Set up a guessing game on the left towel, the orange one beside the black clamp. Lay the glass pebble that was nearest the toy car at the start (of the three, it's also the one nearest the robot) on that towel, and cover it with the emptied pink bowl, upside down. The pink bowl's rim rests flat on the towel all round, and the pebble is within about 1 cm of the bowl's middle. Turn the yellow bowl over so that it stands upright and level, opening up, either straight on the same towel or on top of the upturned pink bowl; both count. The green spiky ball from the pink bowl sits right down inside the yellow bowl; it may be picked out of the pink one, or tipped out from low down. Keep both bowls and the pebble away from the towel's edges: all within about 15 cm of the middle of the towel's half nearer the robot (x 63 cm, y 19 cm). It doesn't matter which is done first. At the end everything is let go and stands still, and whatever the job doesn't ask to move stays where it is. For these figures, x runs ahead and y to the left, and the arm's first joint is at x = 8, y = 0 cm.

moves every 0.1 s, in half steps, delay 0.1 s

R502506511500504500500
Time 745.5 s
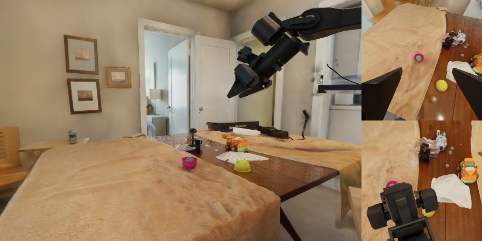C507 R542498393442566548563499578087

R503510521500506500500
R507522544502514502500
R508532560502520502500
R512546585502526502495
R515554602504532503495
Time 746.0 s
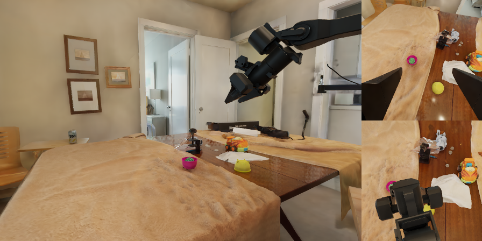C507 R543505405448565556572499569081

R517558612503536505500
R517558614503536505500
R517558612503534505495
R518558611504534503495
R519556613504536503500
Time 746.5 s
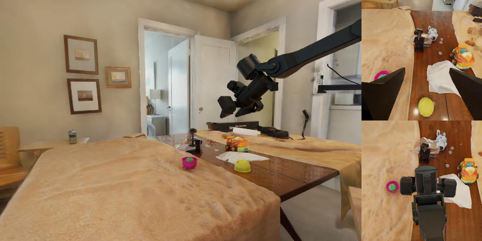C507 R547520433466561571590500544076

R519556613504536503500
R515554612506536503495
R515556612506534503495
R508564607506530503500
R501572604504524501500
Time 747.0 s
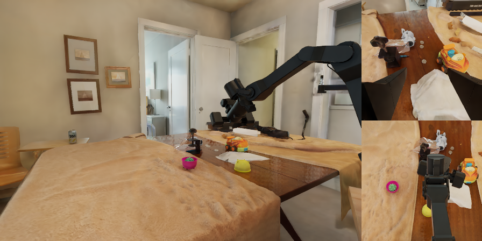C507 R551536461487558580599501516073

R492572584502514500500
R483572564500506500500
R483554542
R487536528
R496516513
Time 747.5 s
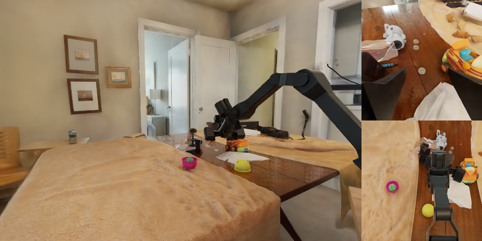C507 R548552476493558581600500509071

R499504504
hold
hold
R497514508500500500495
R495528517500500500495
R494536523500502500490
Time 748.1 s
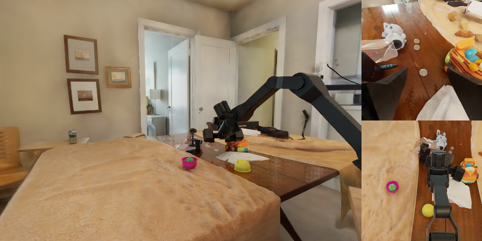C507 R547555478493558581600500509065

R496538524500502500490
R492536521502500502490
R493534517502500502490
R496526510500500500490
R499518504500500500493
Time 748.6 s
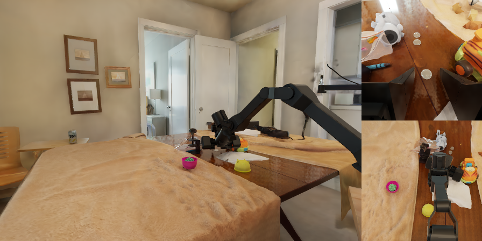C507 R546564482493558581600501508040

R500510502
hold
hold
R500504498
R500504498
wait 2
R500498498
R502490500
R500492500500500500495
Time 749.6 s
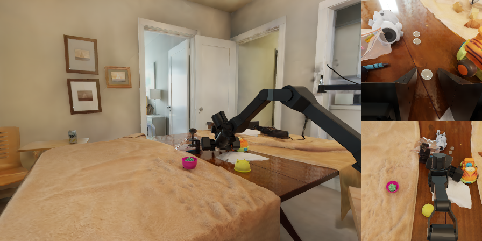C507 R546564482493557582600501508036

R498494500500500500495
R498496500500500500490
R500494502502500500490
R500494502502500500490
R500494502502500500491
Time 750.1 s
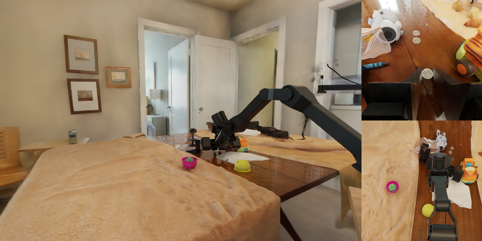C507 R546564482493558581600501508018

R500498500500500500491
R500498502500500500492
R500498502500500500493
R500496500500500500495
R500498500500500500495
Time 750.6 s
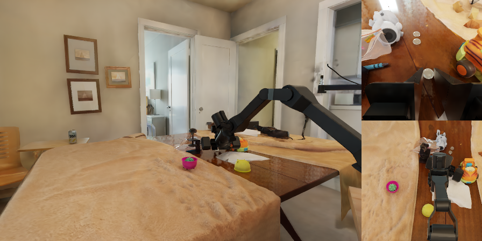C507 R546564482493558581600501508015

R500502500500500500505
hold
hold
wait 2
R506480491
R509460483
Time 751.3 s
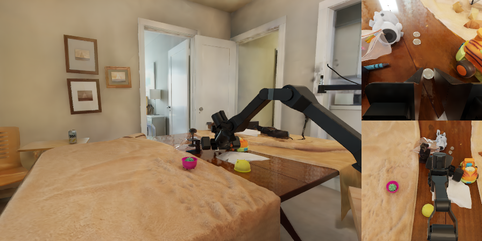C507 R546563481493558581600501508015

R511438469
R511426459
R489436433500488500500
R468450415500476498500
R445470393498466498500
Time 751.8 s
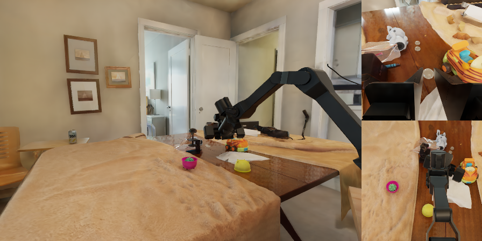C507 R545547469487557581599501515015

R435476381498460498500
R430482375500458500500
R428488372500458500500
R428496372500458500500
R430504375500456500500
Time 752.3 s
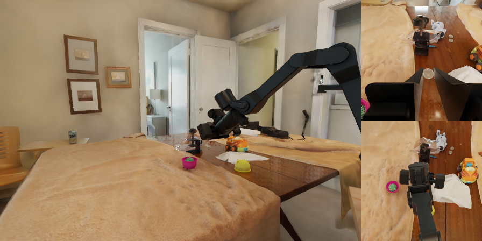C507 R528542438459558571587501549015

R428512372502454500500
R430516373502456498500
R430516375500456498500
R430516373500456500500
R430516373500454500500
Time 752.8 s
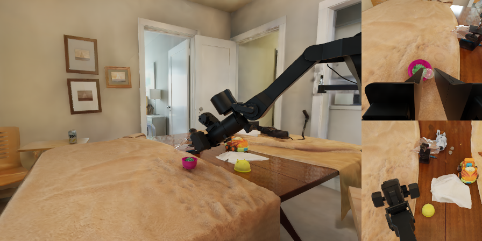C507 R510545406435558550561501579015

R428514372500454500500
R430518375500456500500
R430522373500458500500
R438538386500466500500
R445552404500474500500
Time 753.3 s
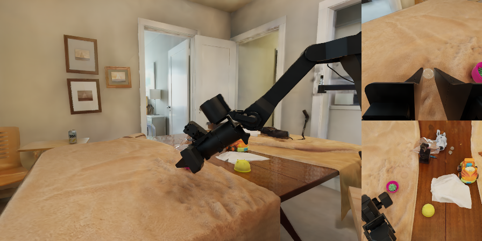C507 R493551374421557523529501596015

R466558437500486500500
R480552464
R492538488
R497526495
R500512500
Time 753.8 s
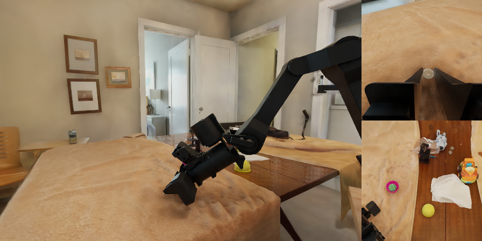C507 R488562365420557519523500597015

R502506500
R502506498
R502504498
hold
R502504500
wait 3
R500500500500500500520
R500500498500500500520
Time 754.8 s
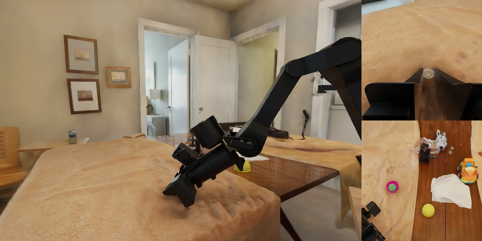C507 R488562366420556519523500597022

R502500500500500500512
hold
hold
hold
hold
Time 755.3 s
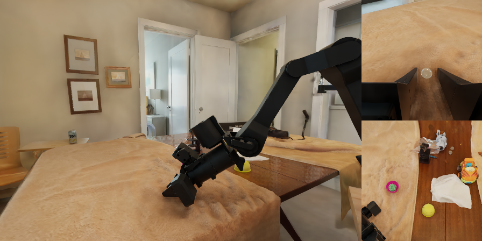C507 R488562366420556519524500597034

hold
R511480498500500500512
R519458495500500500512
R551438509502508502522
R579428526503518505515
R605456550503530507513
R617480566503536509500
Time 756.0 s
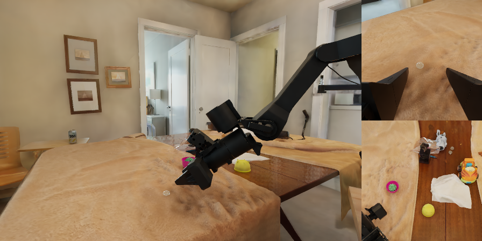C507 R503551369422556527532500595065

R621494573503540509510
R621492575505540509505
R621492575507540509509
R621492573507540509505
R621496573507538507507
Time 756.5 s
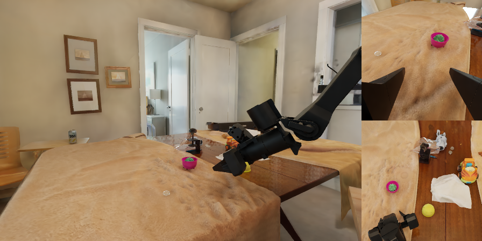C507 R534550387432550554562500578081

R623498574507536507500
R614506568507532507500
R603512562507526505500
R572508545506518503500
R550502531504512503500
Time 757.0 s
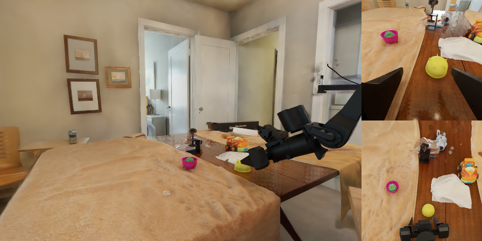C507 R561552403446545572580500560084

R522500516502506502500
R507496507
R498494502
R501494504
R501494504
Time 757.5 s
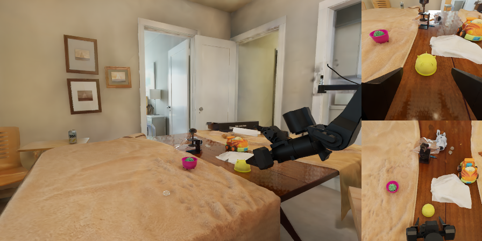C507 R563553404448545573581501558084

R499492504
R499494504
hold
hold
hold
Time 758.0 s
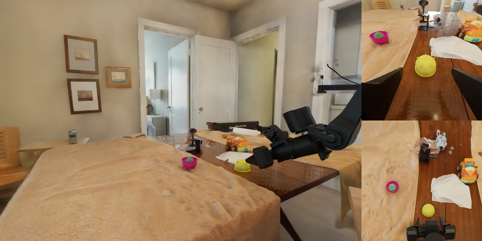C507 R563552405448544573582501558084

R494512509504500501500
R487524518506500503500
R478534533509502506500
R473542540509500506500
R476532536507500505495
R481520527504500503495
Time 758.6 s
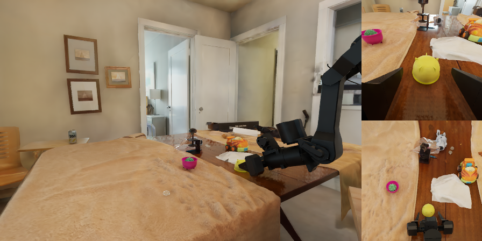C507 R558560412447537576582500557080

R489510514500500500492
R495504505500500500492
R500500500500500500492
R500500500500500500492
R500500500500500500492
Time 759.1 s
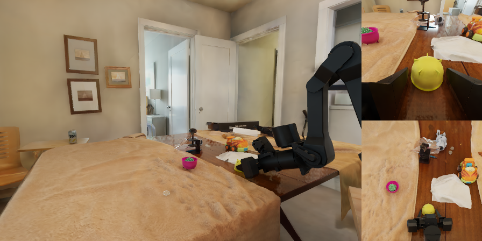C507 R557562414446537576582500558060

R500500500500500500492
R500500500500500500492
R500500500500500500492
R500500500500500500492
R500500500500500500492
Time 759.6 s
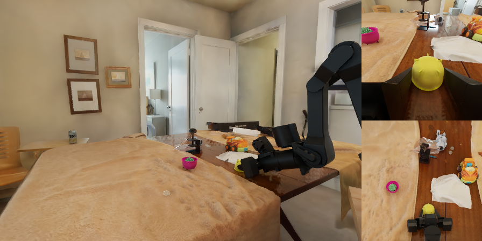C507 R557562414446537576582500558051

R500500500500500500492
R500500500500500500495
R500500500500500500495
R500500500500500500506
hold
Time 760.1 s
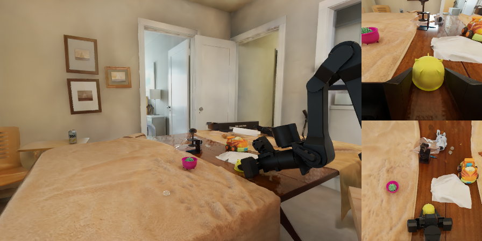C507 R557562414446537576582500558050

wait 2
R494478499493502503509
R487458496486506508500
R471428491473512518500
R460404485461516526500
R433412478447524550500
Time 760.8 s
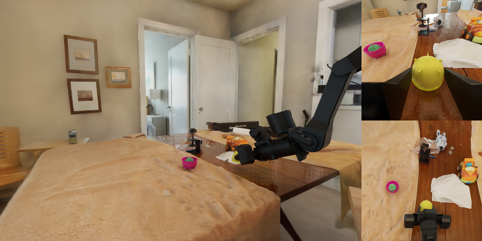C507 R552549412448545573585518550051

R413438473436530568500
R401464473430534577500
R401482473428534577500
R399496471427532573500
R399494473425534572500
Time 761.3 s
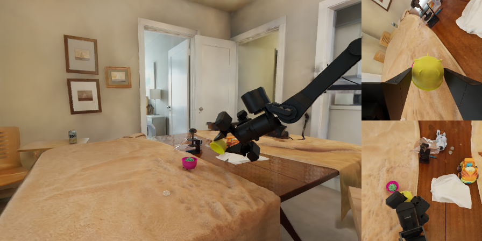C507 R528540406438549561559580495051

R399494473422534568500
R399494473418534565500
R401494471417534561500
R401494471415534557500
R405504474412536554500
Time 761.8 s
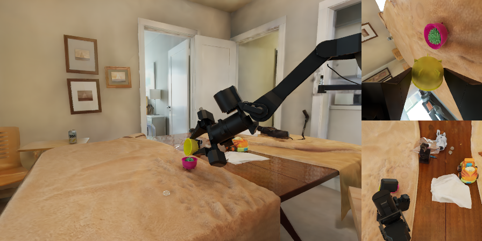C507 R503540399428551546502569428051

R409514474410536552500
R434546483420536543500
R459574491429536535500
R483574495452526522500
R494556499469518515500
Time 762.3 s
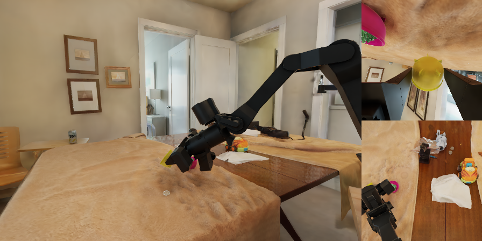C507 R489553395423552537461507408051

R498534500488508508500
R498524500
R503516496498500498500
R507518495
R516516491497500493500
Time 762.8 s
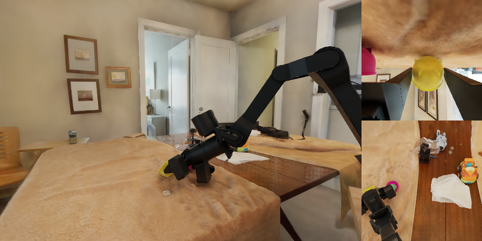C507 R489557395422551537458501409051

R525516486494500489500
R531518485492500485500
R533516485492500485500
R533518485493500483500
R529516485492500485500
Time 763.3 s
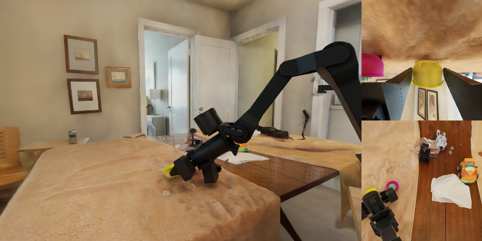C507 R495559391428560535458501409051

R518510491495500491500
R507504497
R503506496
R502504498
R502504498
R502504498
hold
R502502498498500498530
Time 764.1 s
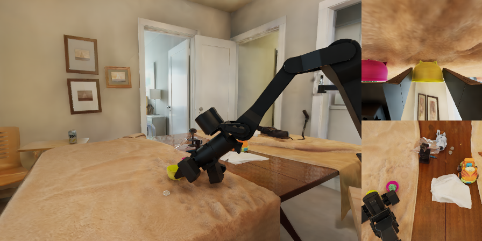C507 R497560391430563534458501409050

R500502498498498498530
R500500500500500500518
R496494501
hold
hold
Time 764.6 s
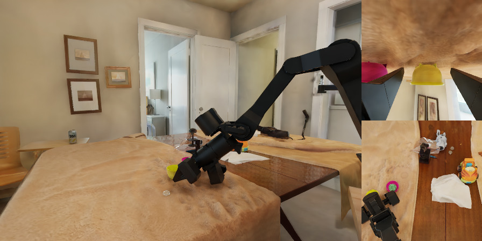C507 R498561390431564533458501409080

hold
R509476495
R517456493
R538434513502506502500
R559428534501514504500
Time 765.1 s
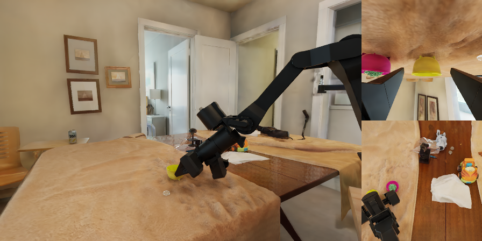C507 R501553390431564534457501410080

R568460568503522507500
R562496590505526509500
R546522575505520505500
R528524549504512503500
R509516518
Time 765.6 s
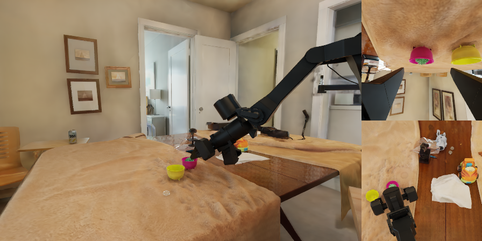C507 R514550407435559548442502419080

R503508505
hold
hold
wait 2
R489510506500496502500
R479520517500492500500
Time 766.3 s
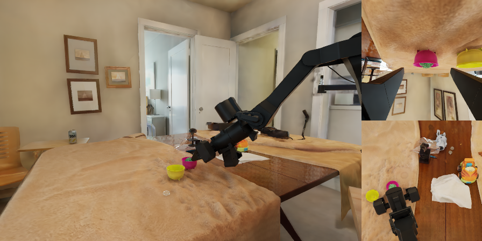C507 R514552408435559548442501419080

R465530527500488500500
R458534531500486500500
R463528526500492500495
R470518519500496500495
R484508509502500500492
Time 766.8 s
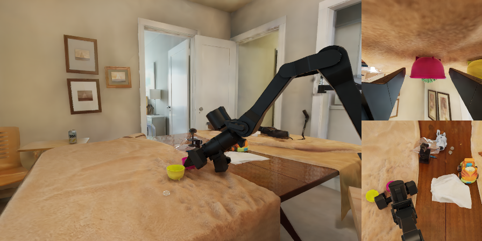C507 R506559414431559542449502414074

R495502503500500500495
R500500500500500500492
R498500500500500500495
R500500500500500500492
R500500500500500500492
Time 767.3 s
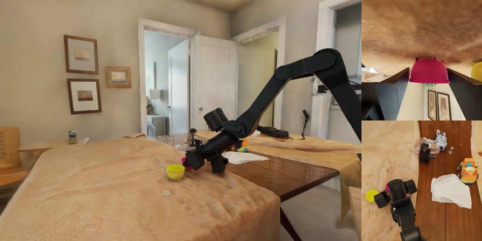C507 R505559415431559542449502414057

R500500500500500500492
R500500500500500500492
R500500500500500500492
R500500500500500500495
R500500500500500500506
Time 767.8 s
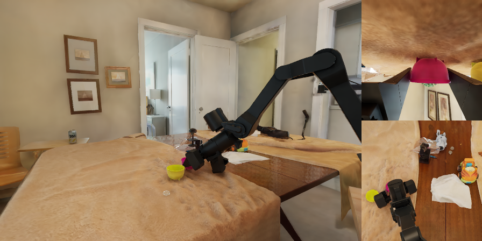C507 R505559415431559542449502414055

hold
hold
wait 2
R507480495499498496500
R514458490500496490500
R517428483506484475500
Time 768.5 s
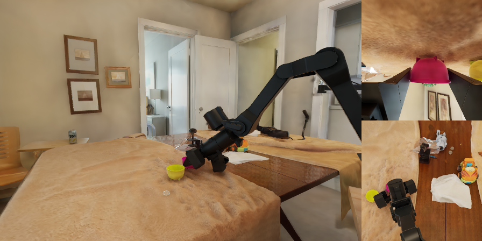C507 R506556414433562541450502414055

R518408477515472462500
R502422474531450450500
R486446473544434447500
R474470475548422445500
R469480477547420447500
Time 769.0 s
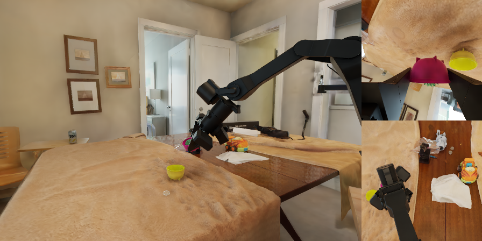C507 R505539408444577532501539408055

R467486478546418453500
R469490481546414455500
R469496481544412459500
R469498481543412461500
R469504481543412463500
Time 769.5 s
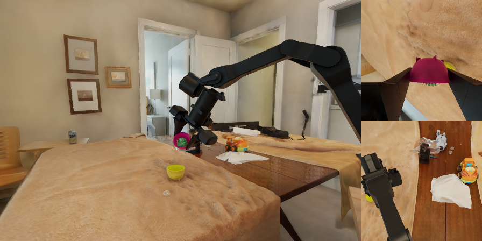C507 R497538403453585524574553458055

R469506481543410465500
R469510481542408467500
R470512483542406469500
R471516481540406470500
R472518483540406470500
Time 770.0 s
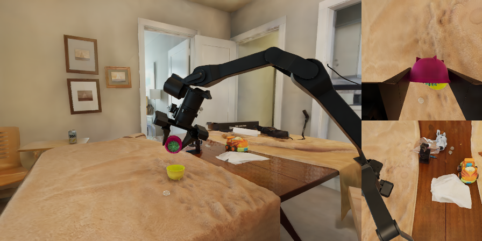C507 R489540398460589520585529543055

R478524486535412473500
R483528491532420477500
R492528497523442484500
R498524500516458489500
R500514502507480495500
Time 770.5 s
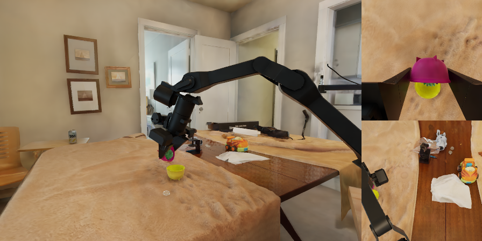C507 R486546396464592517546502589055

R500506500
hold
hold
hold
hold
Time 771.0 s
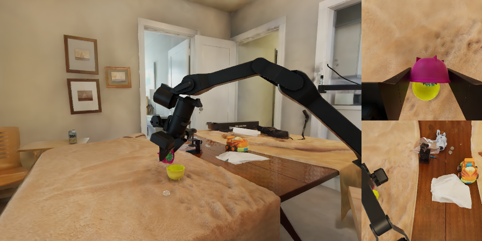C507 R486547396464592517543500590055

R496502499508500515509
R494504501515500531500
R496504501516500535500
R500500502515500531500
R502498498513500529500
R505498497514500527500
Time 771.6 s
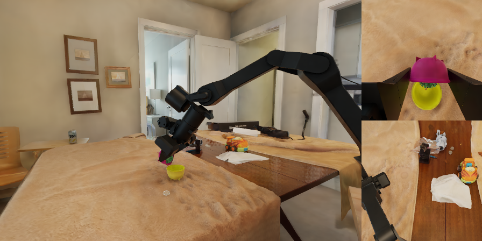C507 R486548396442577527543500591056

R505496497514500527500
R506496499513500529500
R506496499513500529500
R505496497514500527500
R505494497514500527500
